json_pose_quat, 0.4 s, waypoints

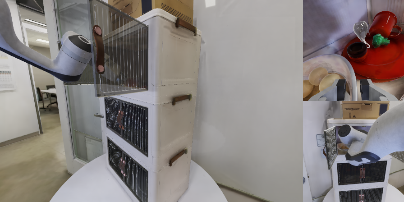R 604 63 618, 59 -57 -57, -80 -54 -27, 20. Camera 82 -322 629, 90 40 -20, 41 -91 1
{"arm": {"position": [0.604, 0.063, 0.618], "rotation": [0.102, 0.754, -0.466, 0.451], "gripper": 0.020}}

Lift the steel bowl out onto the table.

{"arm": {"position": [0.606, 0.061, 0.620], "rotation": [0.099, 0.753, -0.467, 0.453], "gripper": 0.019}}
